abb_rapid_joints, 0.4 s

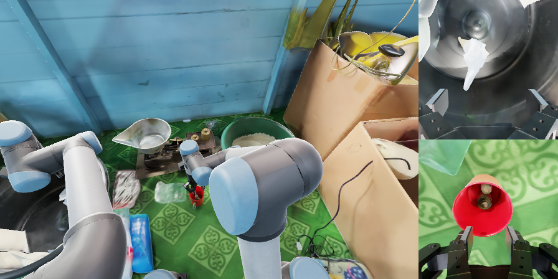R joints -156 -63 114 -130 -92 -7, 400 94 132, -15 -11 -98, 52 -85 1, 37. L joints -147 -88 100 -119 -79 -141, 376 678 362, 15 31 -94, 5 94 33, 85. Camera -43 71 1008, 66 -4 -75, -4 -100 1
T_ROB_R: MoveAbsJ [-155.8,-63.3,113.6,-129.7,-92.1,-7.4], vmax, fine, tool0;
T_ROB_R: g_MoveTo 37.3;
T_ROB_L: MoveAbsJ [-147.1,-88.4,99.8,-119.0,-79.3,-140.8], vmax, fine, tool0;
T_ROB_L: g_MoveTo 84.7;

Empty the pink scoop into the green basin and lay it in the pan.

T_ROB_R: MoveAbsJ [-168.6,-69.4,110.6,-124.2,-104.5,-13.6], vmax, fine, tool0;
T_ROB_L: g_MoveTo 84.9;
